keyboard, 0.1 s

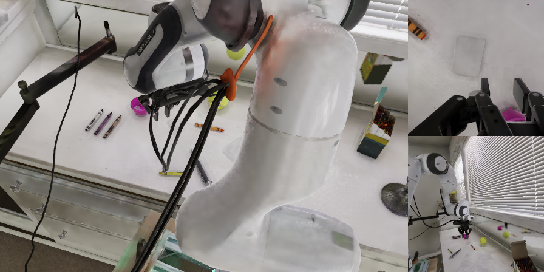R -121 796 694, -13 99 -1, -85 -12 -51, 33. Camera 846, 0 79 61, 100 0 0

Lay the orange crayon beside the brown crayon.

> d10 w1 q4 l1
